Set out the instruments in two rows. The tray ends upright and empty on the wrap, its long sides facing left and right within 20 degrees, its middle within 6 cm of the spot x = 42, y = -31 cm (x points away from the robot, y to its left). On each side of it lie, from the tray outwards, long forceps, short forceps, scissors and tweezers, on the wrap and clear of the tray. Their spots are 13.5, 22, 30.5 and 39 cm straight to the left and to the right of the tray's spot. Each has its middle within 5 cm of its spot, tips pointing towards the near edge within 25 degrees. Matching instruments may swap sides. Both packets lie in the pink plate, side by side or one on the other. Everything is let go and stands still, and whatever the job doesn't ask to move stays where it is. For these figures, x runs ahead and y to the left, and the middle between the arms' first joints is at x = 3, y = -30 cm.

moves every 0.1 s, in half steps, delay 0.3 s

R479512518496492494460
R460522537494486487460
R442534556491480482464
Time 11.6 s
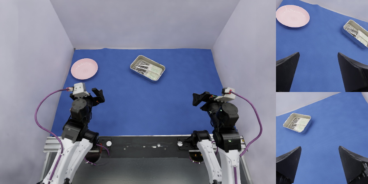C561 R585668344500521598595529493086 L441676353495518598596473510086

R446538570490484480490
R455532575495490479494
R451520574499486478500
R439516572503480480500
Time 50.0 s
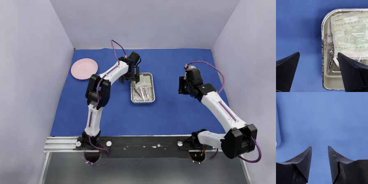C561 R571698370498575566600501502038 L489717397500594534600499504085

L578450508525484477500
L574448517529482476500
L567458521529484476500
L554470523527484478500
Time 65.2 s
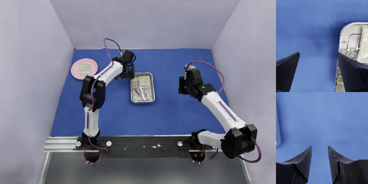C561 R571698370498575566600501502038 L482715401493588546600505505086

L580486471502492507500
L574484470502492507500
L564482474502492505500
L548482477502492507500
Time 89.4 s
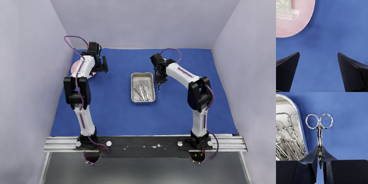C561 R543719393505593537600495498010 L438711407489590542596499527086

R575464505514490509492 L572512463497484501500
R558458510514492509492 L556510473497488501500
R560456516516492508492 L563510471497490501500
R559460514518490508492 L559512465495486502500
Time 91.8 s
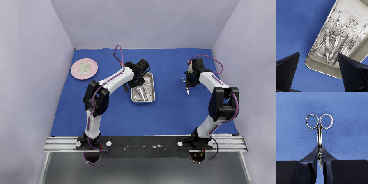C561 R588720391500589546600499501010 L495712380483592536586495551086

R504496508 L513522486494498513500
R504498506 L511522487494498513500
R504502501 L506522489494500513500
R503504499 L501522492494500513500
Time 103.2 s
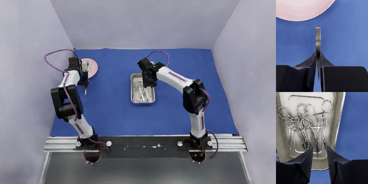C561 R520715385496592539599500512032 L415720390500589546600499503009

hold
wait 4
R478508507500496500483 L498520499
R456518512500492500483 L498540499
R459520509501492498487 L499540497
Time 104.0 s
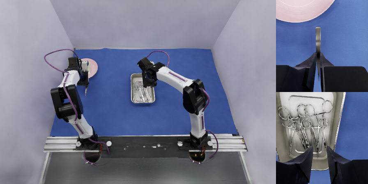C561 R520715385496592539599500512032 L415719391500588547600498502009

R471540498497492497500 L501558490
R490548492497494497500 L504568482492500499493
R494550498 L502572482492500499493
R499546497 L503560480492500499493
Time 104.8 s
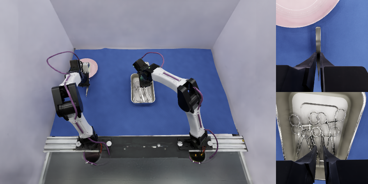C561 R512721388492591541599501515015 L414725393500587550600499502009

R508542488496496494500 L504546476490500499493
R508542488496496494500 L505542474490500499493
R508542488496496494500 L505538474490500499493
R509540486496496494500 L504536476490500499493
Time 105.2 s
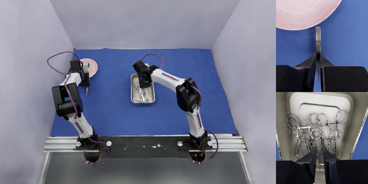C561 R512724389492591541599501515015 L414726394499586551600500502009

R509534486496496494500 L504536476490500499493
R509528486496496494500 L504536476490500499493
R509524486496496494500 L504532476490500499493
R511522487496496494500 L503520484492500499493
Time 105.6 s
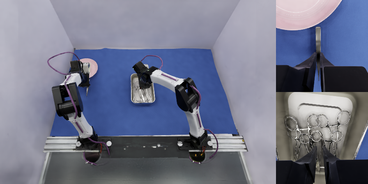C561 R512727389492591541599502515015 L414727393499586551600500502009

R509520486496498494500 L500506494
R505514491495498496500 L499502496
R501506496 L499502497
L499502496
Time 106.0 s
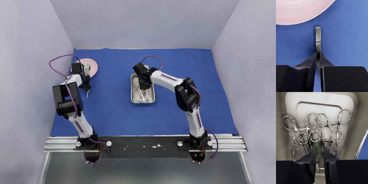C561 R513729387493591540599500516015 L415730391500588548600499502009

L499502497
R502496501 L499502497
R502496501
R500496500
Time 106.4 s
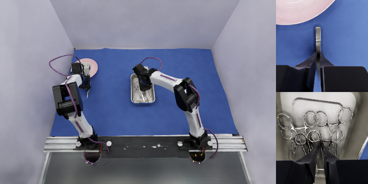C561 R513730387494592539599499517015 L415731391500588548600499502009

R501496498
R501496498
R500496500
R500496500
R500496500
R500496500
R499496502
R499496504
R499496504
R499498502502500501485 L501500498500500500525
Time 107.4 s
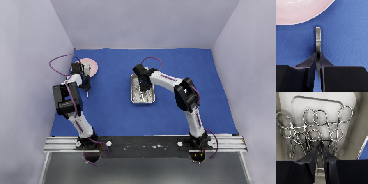C561 R513730386494592538599499517015 L415731391500588547600499502009

R500502500500500500485 L500498500500500500525
R501502498500500500493 L499496502500500500521
R501504498 L499486508
R501506496498500499500 L499456508
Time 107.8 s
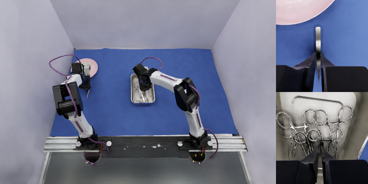C561 R513730387494592538599499517002 L415732390500589545600499502031

R502506494 L500428506
R501488498 L530406510506500502500
R499468504502500501499 L560390516510500501500
R499444504 L586402515512498502500
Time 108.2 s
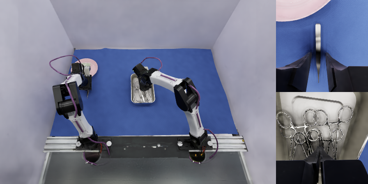C561 R513730387494592538599499517002 L415731389501590543600498502032

R501428503 L604422517513498500500
R504418499 L601444514511494499500
R506432496 L566458512511490498500
R525434496 L564454518513488498500
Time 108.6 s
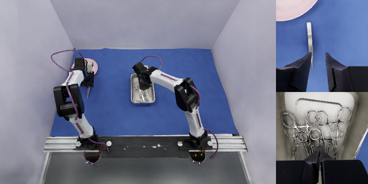C561 R512725387494592538599500517002 L425721390501590543600500498032

R541434497501502498499 L569450522516488497500
R553424499 L584446525518490498500
R545426505503504503499 L574448525518492498500
R561440513503504503499 L572450525516490497500
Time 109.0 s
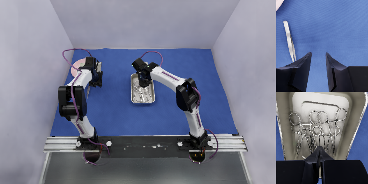C561 R513719387495593537598499518002 L436720389499592540600501499032

R576460514503504503499 L570450524516488497500
R593476513501504503499 L583452524514488496500
R580486507 L573462521512492496500
R574488513503502503499 L575470515510492495500
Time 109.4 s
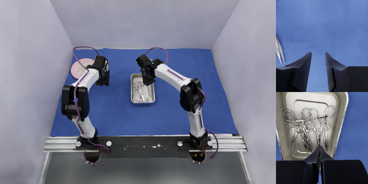C561 R520712389495593537599499515002 L447717390499591542600502499032

R569488515505502504499 L574476513508488496500
R581490517505502504499 L584472514508488496500
R569488515505502504499 L575472515510490495500
R572488519507502505499 L576476505508486494500
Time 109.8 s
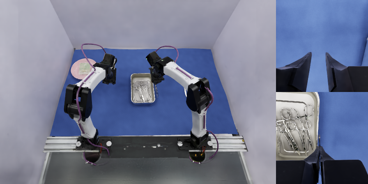C561 R533712389497594534599498512002 L458714391499590543600502499032

R572490519507500505499 L571480497508482496500
R583496516505500504499 L582480495506480496500
R568494517505500504499 L572480495508482496500
R570496518508500503499 L570484486506478494500
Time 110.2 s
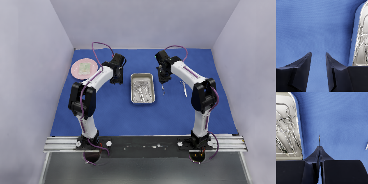C561 R545713391498594533600499509002 L470713390498590543600502500032

R569496515508498503499 L565486478506474496500
R580500515508498503499 L574490470504470495500
R567496515508498503499 L563488477506474496500
R571496516508498503499 L566492474505474493500
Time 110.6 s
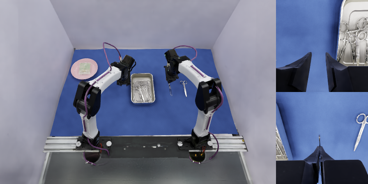C561 R556714393499595532600499507002 L481714387495591541600503505032

R571496516508498503499 L563492471504470495500
R581500515505498504499 L572492468504468495500
R569498513506500502499 L562492475506472496500
R571498514506498502499 L556492473504474495500
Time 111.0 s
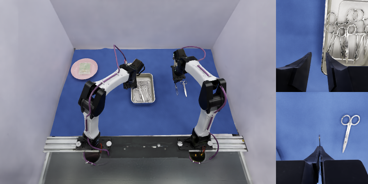C561 R568715395499595532600499506002 L490715381492592538599503513032

R569502513506496502499 L548490477504474495500
R580506515506496502499 L552490478506474496500
R567508515 L541490485506478496500
R571512516504500501499 L530490487506484496500
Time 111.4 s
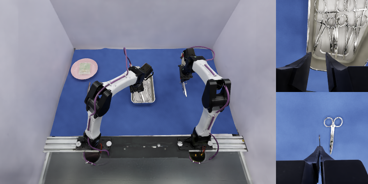C561 R580716397499595532600499504002 L500717375489593536598504521032

R564516516 L513486498508486496500
R567518519 L506482506508488496500
R569516522502498501499 L507482511510492497500
R558512522 L507482511510492497500
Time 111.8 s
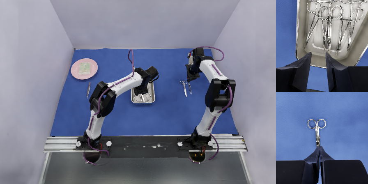C561 R591716398500595533600499503002 L505718371487593534596504526032

R543508521 L507484511510494497500
R533506516 L505484510508494496500
R529508514503498503499 L504488508505496498500
R527506514 L502490505
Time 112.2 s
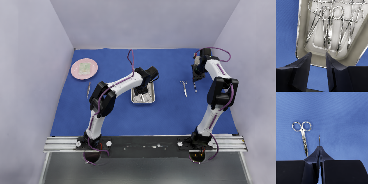C561 R601718400500595532600499502002 L505717372486593535596504529032

R523508512 L501492503
R522508510 L500496500
R521508507
R521508507
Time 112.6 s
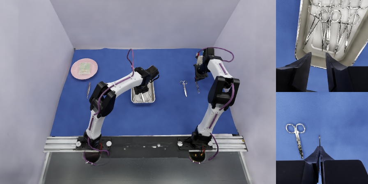C561 R606718401500595533600499502002 L505716373486592537595502531032

R514506507
R509506505
R504506506
R502506505
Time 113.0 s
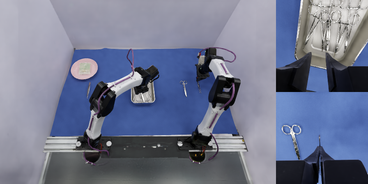C561 R608719401500594533600500502002 L505716373486592537595502531032

R503506503
R503506503
R503504503
R503504503
R502502505
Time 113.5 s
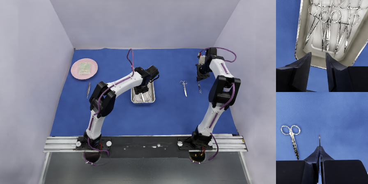C561 R608719402499594533600500502002 L505716373486592537595502531032

R501500504
R501498504
R501498504
R501498504
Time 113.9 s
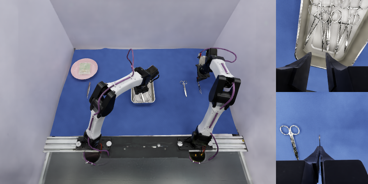C561 R608720402498595532600501502002 L505716373486592537595502531032

hold
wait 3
L490500528497506501468
L479504554495510502468
L482506551495510502481
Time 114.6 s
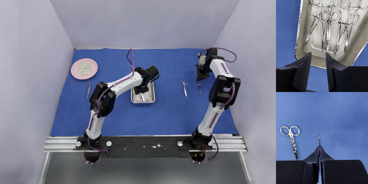C561 R609719402499594533600501502002 L505716373486592537595502531032

L472524562489512507500
L468546561483518513500
L472550569480520514500
L464556574480522514500
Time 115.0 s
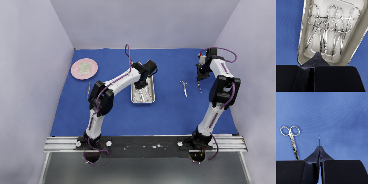C561 R609719402499594533600501502002 L503711381488591540595499530000

L462556574480522514500
L467556558481522512500
L477576535482518509500
L486594510485514507500
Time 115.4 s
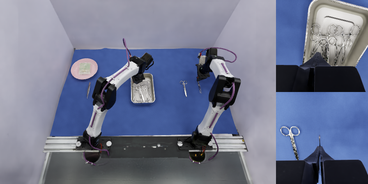C561 R609719402499594533600501502002 L499713394487592537597504524000

L494598498485510506500
L501602498488508504500
L504592501491506501500
L502586501493504502500
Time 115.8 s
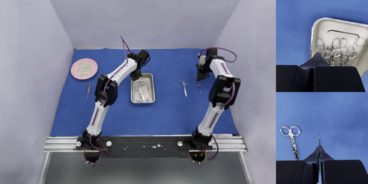C561 R609719402499594533600501502002 L495719399486593534598508518000

L502574501493504502500
L503564503494504500500
L504558506493504502500
L504558508491504501500
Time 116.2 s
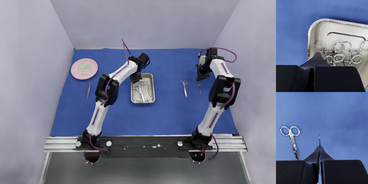C561 R609719402499594533600501502002 L495724399486593533598509517000

L506560515490504503500
L510552525491502501500
L509538524494502500500
L501532515493502502500
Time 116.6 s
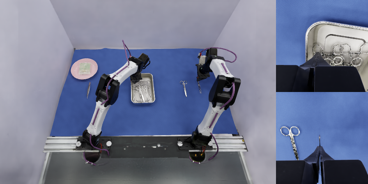C561 R609719402499594533600501502002 L496727400486593533598509516000

L492524497490502503500
L490518492490502505500
L492494487490502503500
L493468483490502503500
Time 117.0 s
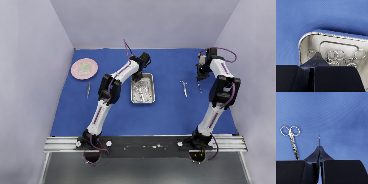C561 R609719402499594533600501502002 L498726404487593535598507517000

L504466459494498500500
L515472433497494497500
L519484407497492497500
L530484400502490494500
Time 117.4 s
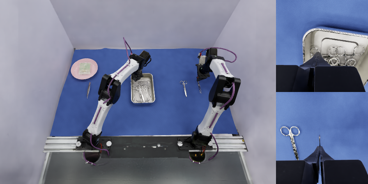C561 R609719402499594533600501502002 L498721403487593534598508517000

L538486414509488493500
L532494431511486491500
L524504449511484493500
L518508462508484494500
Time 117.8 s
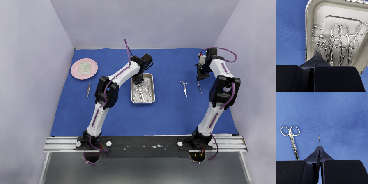C561 R609719402499594533600501502002 L501716387487594532598508518000

L515510469508486496500
L511512474507488498500
L510512476505490498500
L507512481505492498500
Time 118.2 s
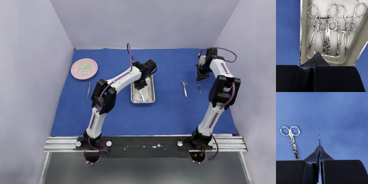C561 R609719402499594533600501502002 L504714379488593535597504523000

L505512485505492498500
L505512485504494499500
L506512483504494499500
L505514485504496501500
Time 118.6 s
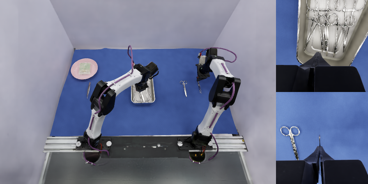C561 R609719402499594533600501502002 L505714375488593536597502526000

L502516488
L499514496
L496516499
L496516499
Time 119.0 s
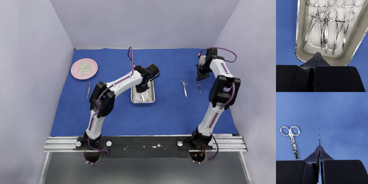C561 R609719402499594533600501502002 L506713373489592537596501526000

L496516499
L496516499
L498514499
L500510500
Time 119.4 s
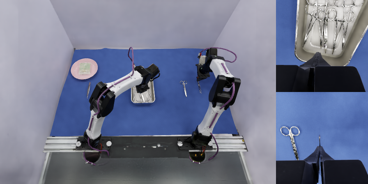C561 R609719402499594533600501502002 L506713373488592537596501527000

L502504501
hold
hold
hold
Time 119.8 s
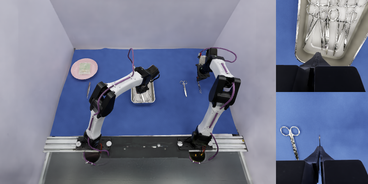C561 R609719402499594533600501502002 L506715373487592537596502528000

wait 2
L489504526497502501500
L477506554494506504500
L479506554495506502500
L473512571492510506500
L469524572487514508500
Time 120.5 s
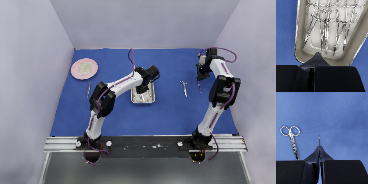C561 R609719402499594533600501502002 L506715374487592538596502528000

L473528577484518509500
L466534579480520510500
L461538575480522510500
L466538562480522510500
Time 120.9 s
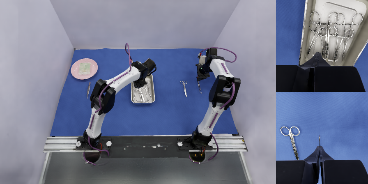C561 R609719402499594533600501502002 L502714387487591539596503526000

L475558536480518508500
L486576516484516505500
L494580500484512503500
L499580497489510501500
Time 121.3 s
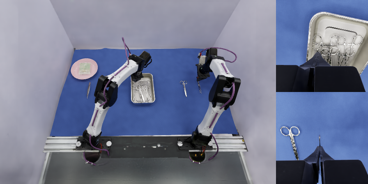C561 R609719402499594533600501502002 L496718399485592536597507521000

L501574503490506499500
L501568503492506499500
L504552508492504497500
L502546507492504497500
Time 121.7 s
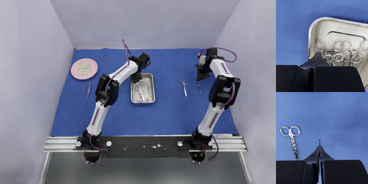C561 R609719402499594533600501502002 L495725398484593533598510518000

L503542510492504499500
L502540511492504499500
L506538519492504499500
L510530531492504499500
